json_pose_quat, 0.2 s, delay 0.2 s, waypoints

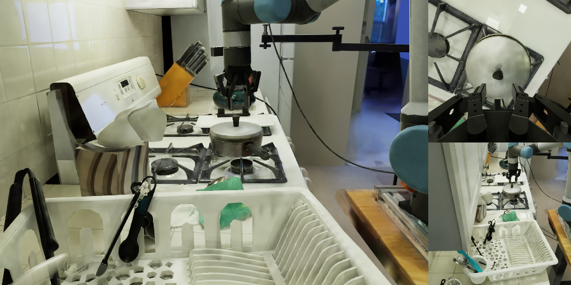R 316 -431 168, -5 2 -100, -99 -14 4, 44. Camera 631 474 365, -25 -92 -31, -97 26 0
{"arm": {"position": [0.316, -0.431, 0.168], "rotation": [0.008, 0.755, -0.655, -0.025], "gripper": 0.044}}

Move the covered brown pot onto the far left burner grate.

{"arm": {"position": [0.307, -0.416, 0.151], "rotation": [0.004, 0.742, -0.668, 0.049]}}
